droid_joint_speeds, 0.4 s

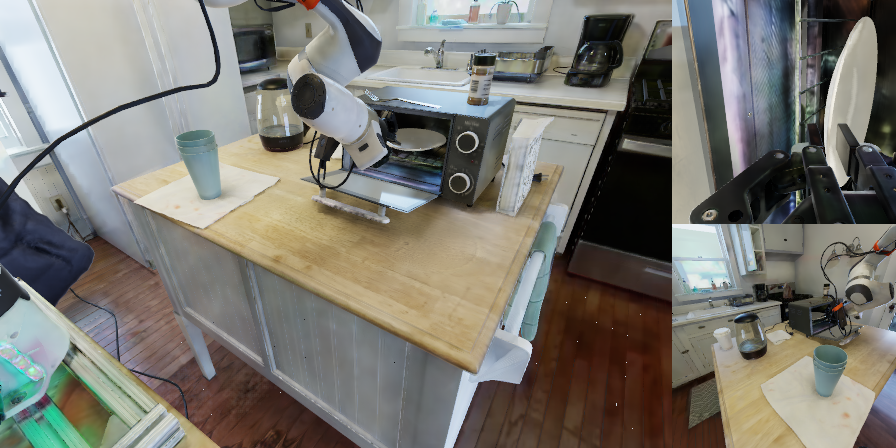R joints 4 42 -22 -98 142 157 -45, 760 -217 111, 86 -8 -51, 51 -5 86, 18. Camera 7 -549 404, 70 48 -53, 54 -84 -4

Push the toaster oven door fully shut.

[0.06, -0.31, -0.07, -0.48, 0.08, -0.13, -0.22, 0.66]
